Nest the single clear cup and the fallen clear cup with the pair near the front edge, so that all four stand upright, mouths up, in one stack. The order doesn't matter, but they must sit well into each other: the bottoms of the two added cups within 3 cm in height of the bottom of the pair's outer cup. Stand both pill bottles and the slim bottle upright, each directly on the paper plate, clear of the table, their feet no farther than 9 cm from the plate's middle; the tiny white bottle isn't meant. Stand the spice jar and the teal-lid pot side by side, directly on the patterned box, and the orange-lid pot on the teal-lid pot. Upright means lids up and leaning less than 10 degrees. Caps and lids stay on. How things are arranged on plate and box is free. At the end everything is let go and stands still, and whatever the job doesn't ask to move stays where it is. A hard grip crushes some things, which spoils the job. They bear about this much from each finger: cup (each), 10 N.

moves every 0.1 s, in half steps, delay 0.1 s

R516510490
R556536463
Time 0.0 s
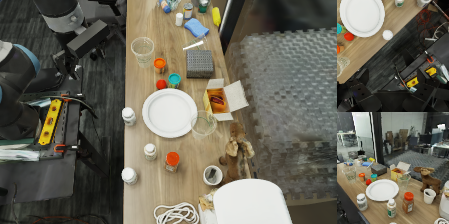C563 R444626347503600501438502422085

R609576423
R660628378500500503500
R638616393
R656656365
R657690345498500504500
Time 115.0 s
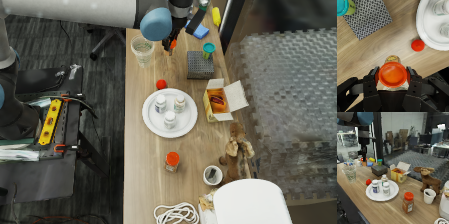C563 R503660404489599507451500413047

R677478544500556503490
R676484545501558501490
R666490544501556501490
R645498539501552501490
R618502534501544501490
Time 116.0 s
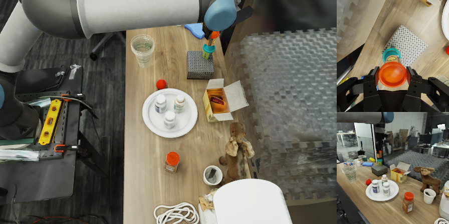C563 R541656413493599511418501442047

R503508506
R500508506
R498506504
R498504504
hold
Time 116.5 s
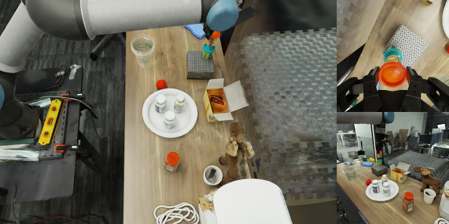C563 R542656413492599511417500444047

hold
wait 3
R501510499
R501530499
R501542499
R500538497
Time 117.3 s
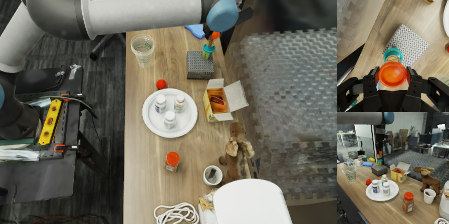C563 R542657414492599511417499444047

R499528499
R499518499
R499510499
R500504497
R501502499
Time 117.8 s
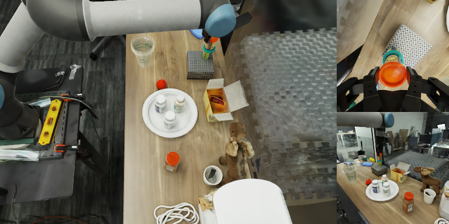C563 R542662414492599511417499444047

hold
hold
hold
R501498499500500500523
R501498499500500500523
R500498500500500500523
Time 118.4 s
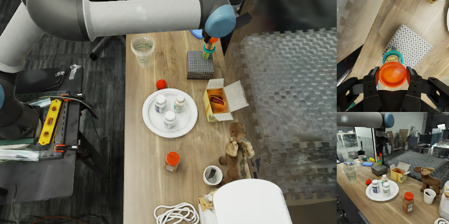C563 R542662414492599511417500444047

R500500500500500500523
R500500500500500500520
R500500500500500500505
R500500500
hold
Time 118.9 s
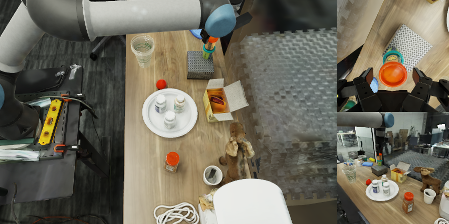C563 R542662414492599511417500444070

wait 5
R499484499
R499466499
R500448500500500500494
R500434500499500499494
R500444500499500499494
R500460500
R500476500
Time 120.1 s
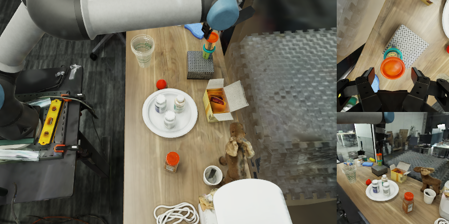C563 R542655413492599511417499444065

R499486501
R499492501
R499496501
hold
hold
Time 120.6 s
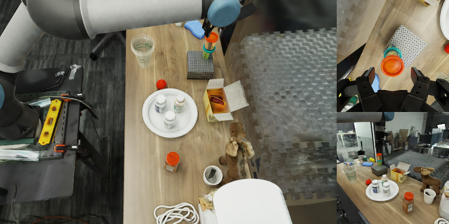C563 R542653413492599511417499444064

hold
R502500487
R507502449500496497500
R513508389500494494500
R513514316499490493500
R506520246497486491500
R502518282497488494500
R484524242496486493500
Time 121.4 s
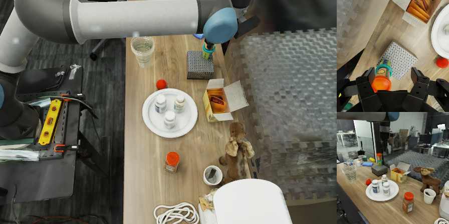C563 R543654395494599510420501441064

R460532209495484491500
R461526261496486493500
R432534228493484493500
R443526301494488494500
R414534267493486496500
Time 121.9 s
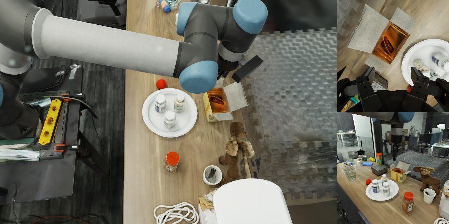C563 R540658360497600508424503435064

R384540248492484494500
R400534294493486496500
R375540285493484496500
R361542296493484498500
R351544305493484498500
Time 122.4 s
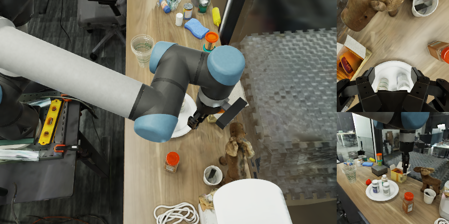C563 R526662327500600504429503429064

R357542330493486498500
R384534373494490500500
R420524416496494501500
R452516452
R472510474
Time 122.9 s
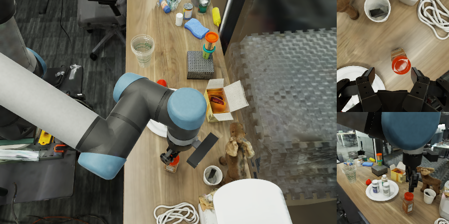C563 R506668301500600500434500424064

R485506487
R492504491
R496502496
hold
hold
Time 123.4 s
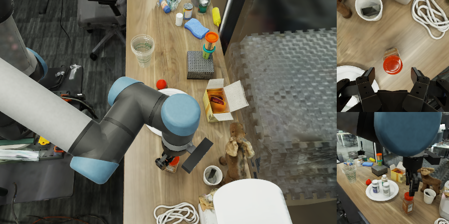C563 R503669298499600500435500424064

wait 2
R504522502
R504564502
R503584500
R501578501
R501558501
R500536503
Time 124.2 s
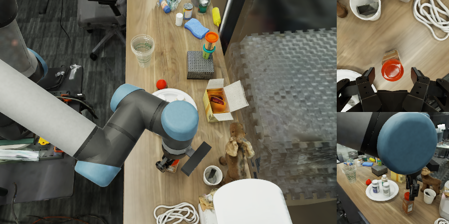C563 R504675298500600500435500424064

R500520503
R500512503
R500510503
R500508503
R500504503
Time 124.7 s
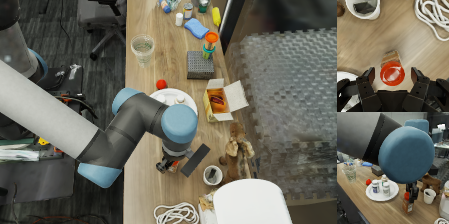C563 R504679298500600500435500424064

hold
hold
hold
hold
R500498500500500500460
R500498500500500500460
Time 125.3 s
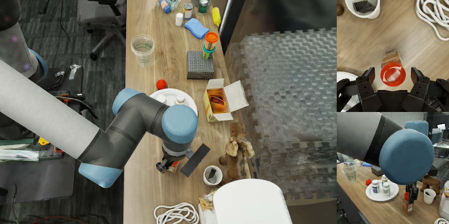C563 R504680298499600500435500424064

R500498500500500500460
hold
R501498499500500497460
R501498499500500497460
R501498499499500499460
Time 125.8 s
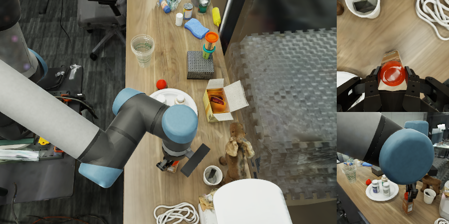C563 R504680298499600500435500424041

R500500497500500500460
hold
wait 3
R499460499
R500420500
R500382500
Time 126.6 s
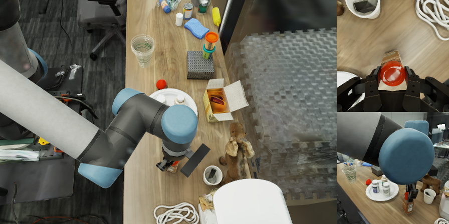C563 R504680298500600500435500424041

R500354500
R500380500
R500414500
R500448500
R500474500
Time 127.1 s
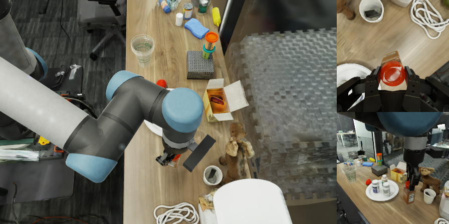C563 R504662298499600500435500424041

R500488500
hold
R503506500
R503508500
R503510500
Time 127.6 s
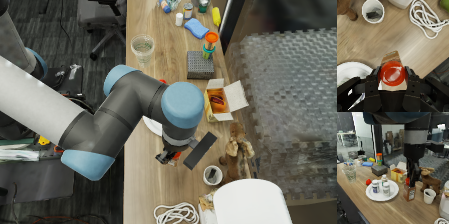C563 R503659298500600500435500424041

R500510500
R500510500
R499508501
R499506501
R499504501
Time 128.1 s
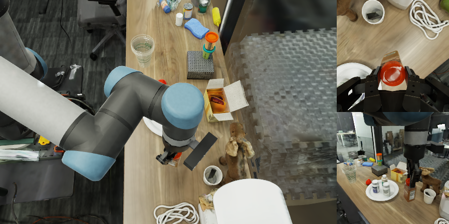C563 R504659298500600500435500424041

hold
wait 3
R514494520500494500490
R548482573500480500490
R594464654500462500490
R634446754500440500490
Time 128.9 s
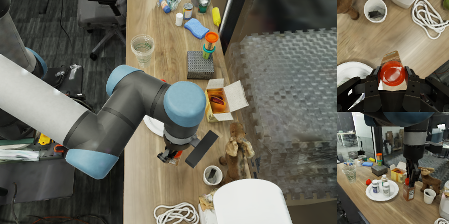C563 R506659301499600500437500422041

R616452726499446499490
R623442803499432499490
R586456736500448497490
R583448808501436499490
R556460739500450500490
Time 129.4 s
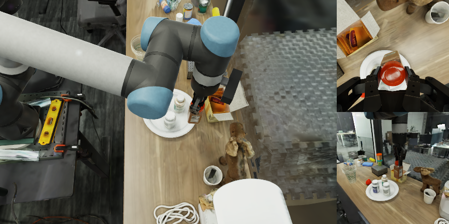C563 R523652337500600500462500407041

R545452808500438500490
R528462738500454500490
R513458783500446500490
R503468715500460500490
R490468728501456499490
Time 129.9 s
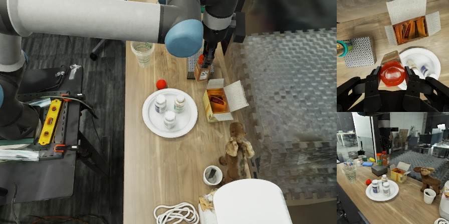C563 R530646378499600500489500401041

R485474693501464499490
R487480643501472499490
R489486593500482500490
R494490552500490500490
R498494527
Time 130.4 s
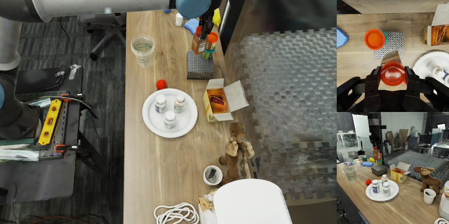C563 R528643403499600500506500400041

R501496513
R501496507
R501496504
hold
hold
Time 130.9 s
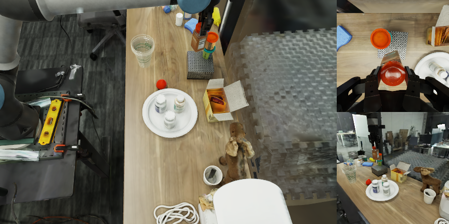C563 R528643406499600500508500400040

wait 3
R501528499
R504586499
R501644499
R499660499
R497630497
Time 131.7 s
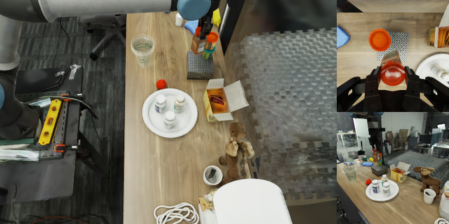C563 R528650406500600500508500400040

R494588497
R497550497
R497526497
R499514499
R499508499
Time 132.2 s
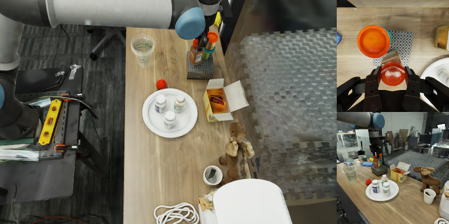C563 R528663406500600500508500400040

R499506499
hold
hold
hold
hold
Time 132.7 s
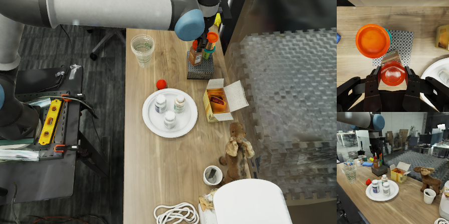C563 R528664406500600500508500400040

hold
R501498499500500500523
R501498499500500500523
R500498500500500500523
R500498500500500500523
R500498500500500500520
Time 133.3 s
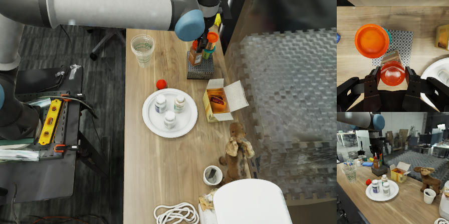C563 R528664405499600500508500400051

R500498500500500500505
hold
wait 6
R500456500
R500412500
R500370500499500499521
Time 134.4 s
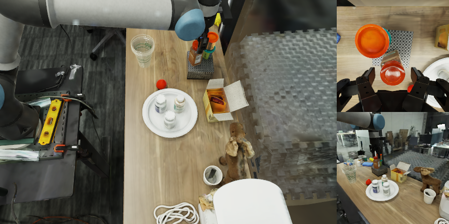C563 R528664405499600500508500400064

R500340500500500497521
R500368500500500497521
R499404501501500499521
R499442501500500500508
R499468501
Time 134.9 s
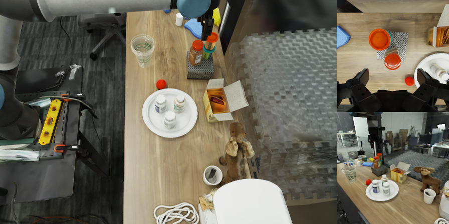C563 R528645405500600500508500400085

R499482501
R499490501
R499496501
hold
hold
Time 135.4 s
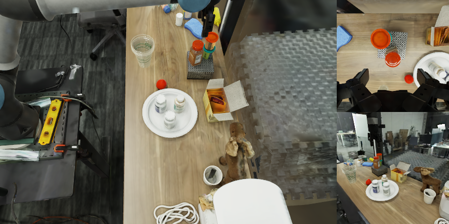C563 R528642405499600500508500400085

hold
hold
hold
hold
hold
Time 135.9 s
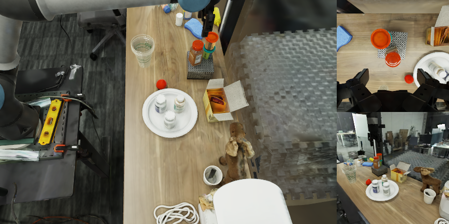C563 R528642406500600500507500400085

hold
hold
hold
hold
hold
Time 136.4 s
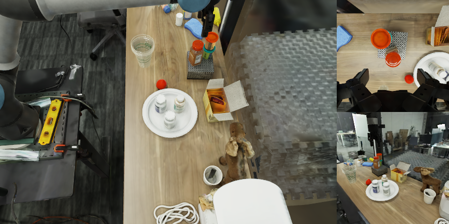C563 R528642406500600500508500400085

hold
hold
hold
hold
hold
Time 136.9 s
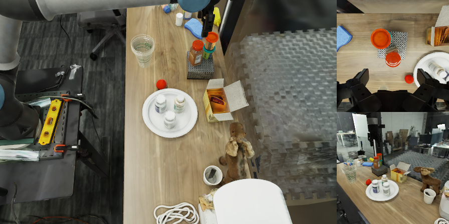C563 R528642406500600500508500400085

done
